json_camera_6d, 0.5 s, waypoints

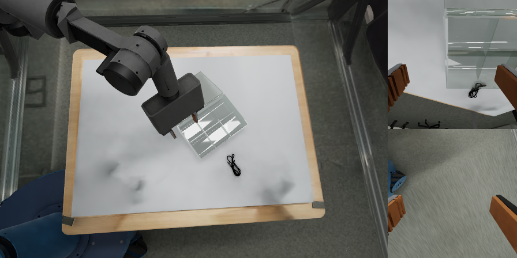R 60 534 258, 20 7 98, 91 35 -21, 68. L -27 -7 643, 16 47 87, 80 -58 17, 68. Camera 727, 5 -22 -97
{"right": {"position": [0.060, 0.534, 0.258], "rotation": [0.358, -0.934, -0.005, 0.913, 0.351, -0.207], "gripper": 0.068}, "left": {"position": [-0.027, -0.007, 0.643], "rotation": [-0.584, -0.665, 0.466, 0.796, -0.581, 0.169], "gripper": 0.068}}

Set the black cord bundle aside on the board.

{"right": {"position": [0.130, 0.389, 0.324], "rotation": [0.065, -0.986, -0.152, 0.998, 0.066, 0.000], "gripper": 0.068}, "left": {"position": [-0.027, -0.007, 0.643], "rotation": [-0.584, -0.665, 0.466, 0.796, -0.581, 0.169], "gripper": 0.068}}
